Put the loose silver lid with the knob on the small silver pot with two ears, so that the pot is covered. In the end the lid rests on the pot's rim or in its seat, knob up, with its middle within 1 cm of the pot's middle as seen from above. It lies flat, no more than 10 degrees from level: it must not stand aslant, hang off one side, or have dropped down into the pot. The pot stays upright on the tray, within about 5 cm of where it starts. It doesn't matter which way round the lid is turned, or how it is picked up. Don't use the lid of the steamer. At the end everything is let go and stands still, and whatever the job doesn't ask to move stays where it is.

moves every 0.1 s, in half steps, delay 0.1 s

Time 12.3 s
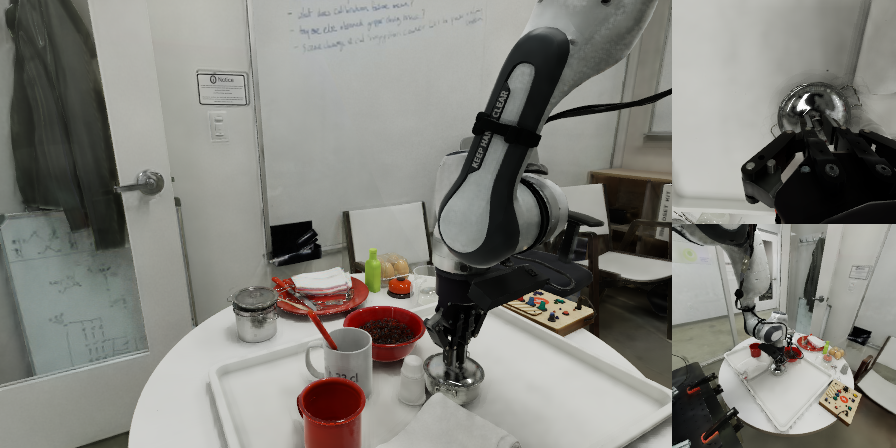C514 R548599393500600500415500448016e584442340

R501496498500500500530
R501496498500500500522
R502496499500500500514
R500494500500500500506
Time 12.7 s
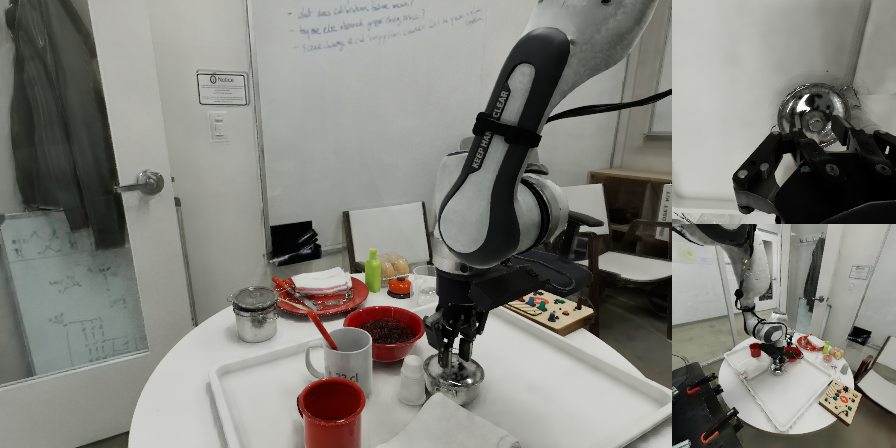C514 R548600393500600500415500448043e584442340

R500472500
R500450500
R502414499
R503384495
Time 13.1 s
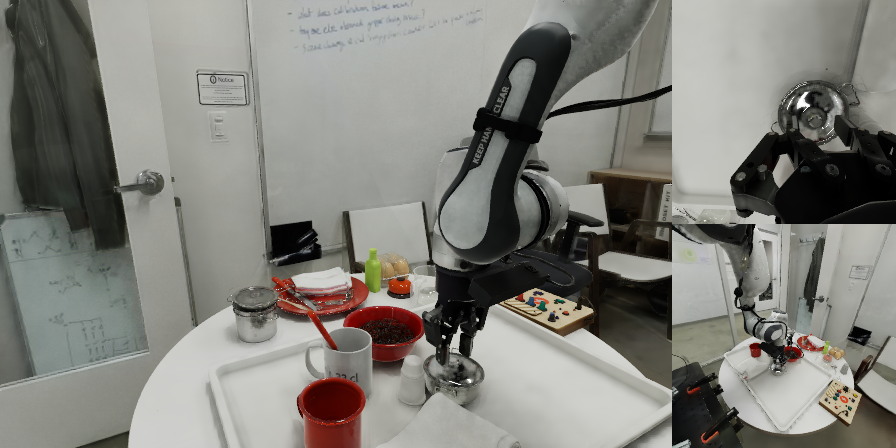C514 R548597394499600501415500448046e585440339

R505380490
R506384486
R507420481
R509454481
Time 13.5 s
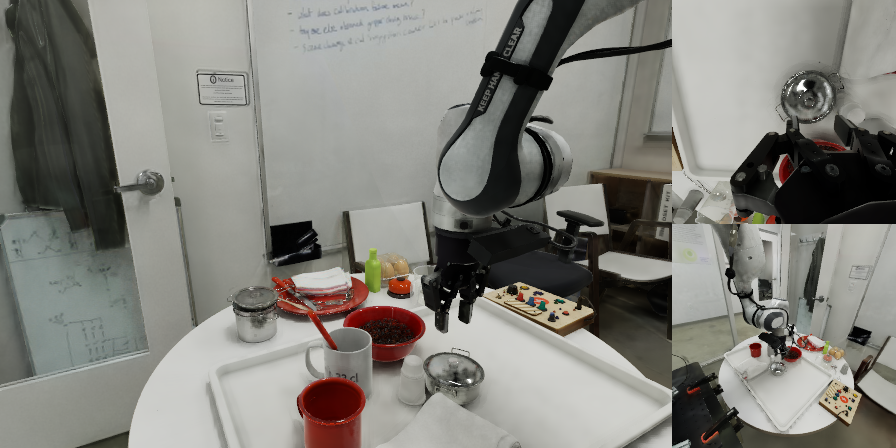C514 R547580395499600502415500448046e588429333

R507482483
R506496486
R504500493
hold
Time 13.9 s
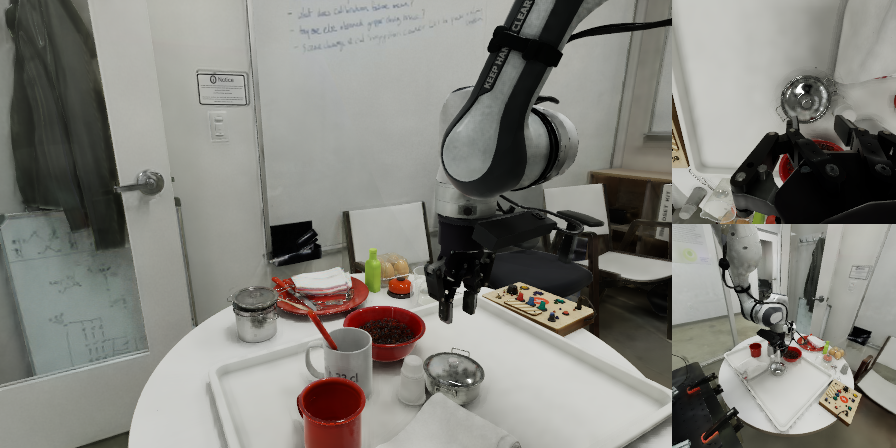C514 R548578393500600501415500448046e589426330

R501496504
R499496504
R499496504
R497498505
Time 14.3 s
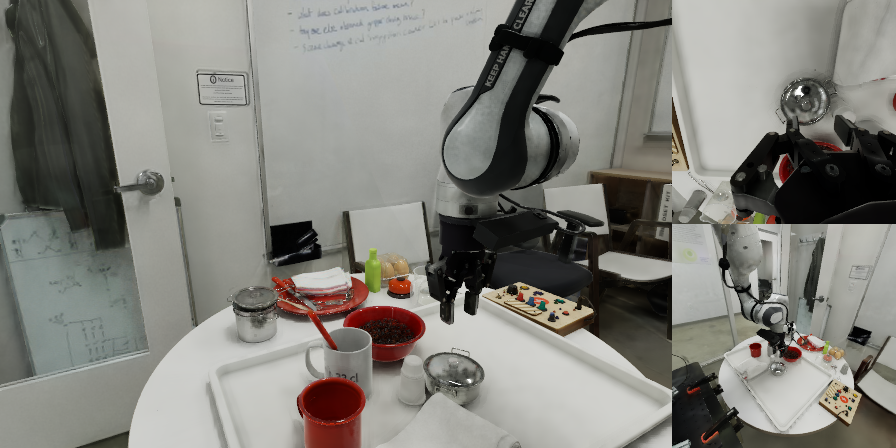C514 R548578393500600500414500448046e590426330

hold
hold
hold
hold
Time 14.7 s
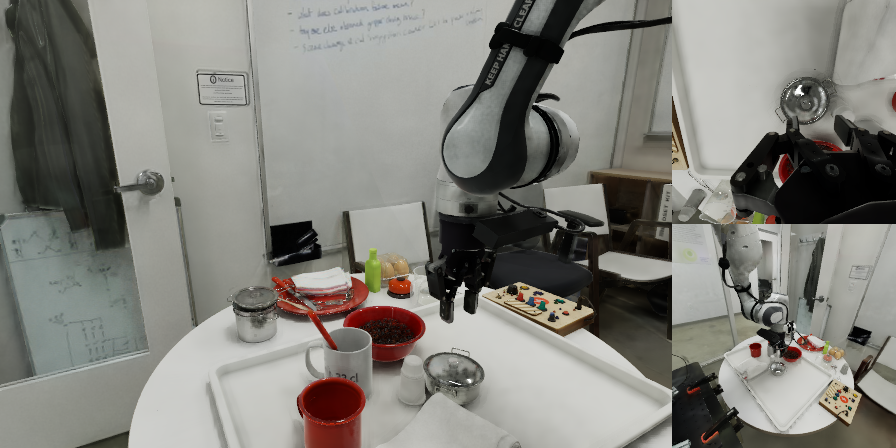C514 R548578393500600500415500448046e590426330

hold
hold
hold
hold
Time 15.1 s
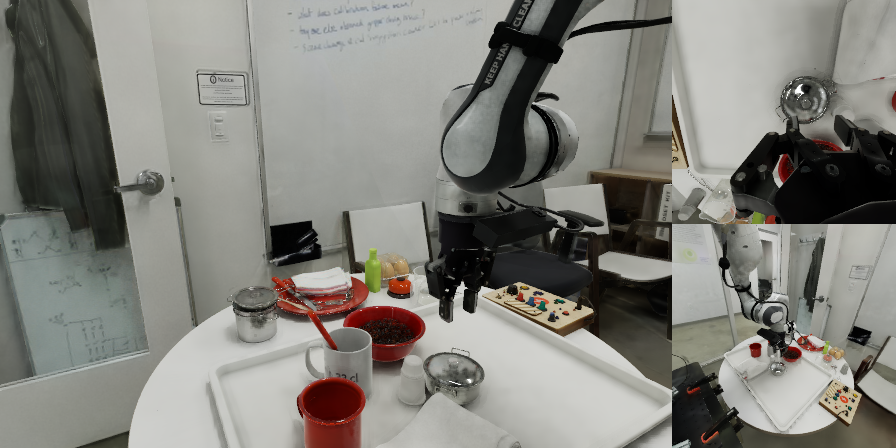C514 R548578393500600500415500448046e590426330

hold
hold
hold
hold
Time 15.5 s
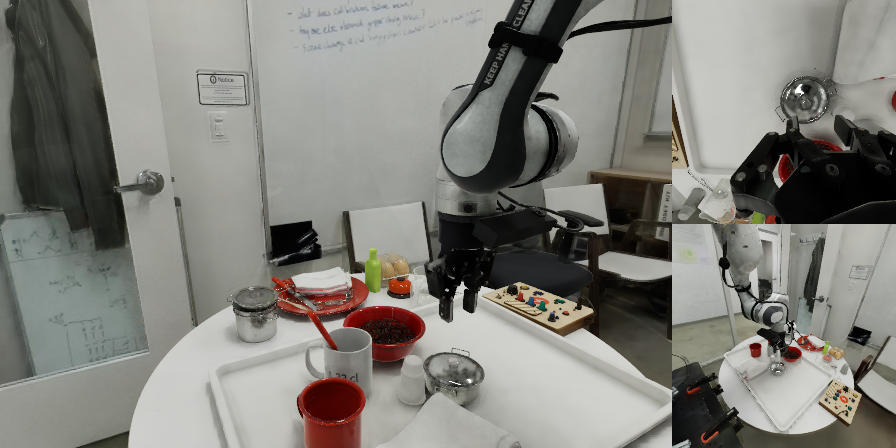C514 R548578393500600500415500448046e590426330

hold
hold
hold
hold
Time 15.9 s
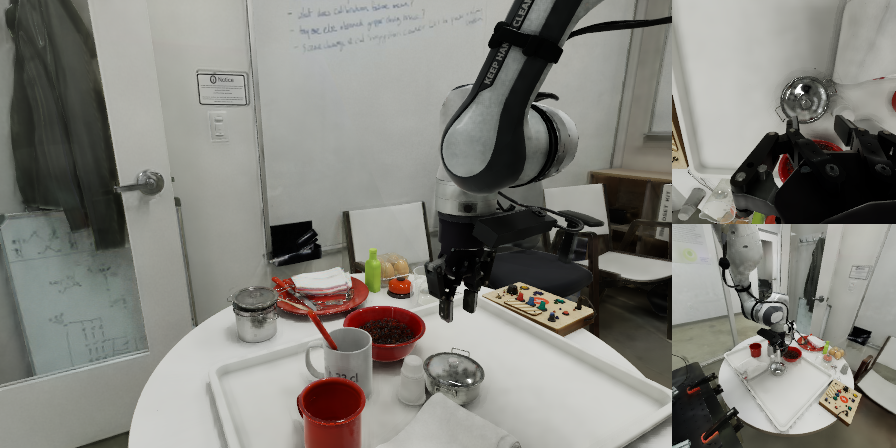C514 R548578393500600500415500448046e590426330

done
